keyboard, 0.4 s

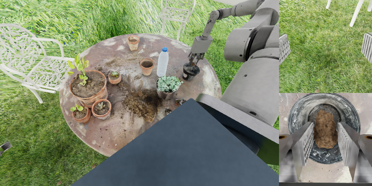R 390 648 715, 1 100 0, 99 -1 11, 29. L -720 736 161, -45 68 58, 80 1 60, 81. Base. Head -36 54. Camera 777, 1 82 57, 100 -1 0

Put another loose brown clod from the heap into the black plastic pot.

R> f23 x2
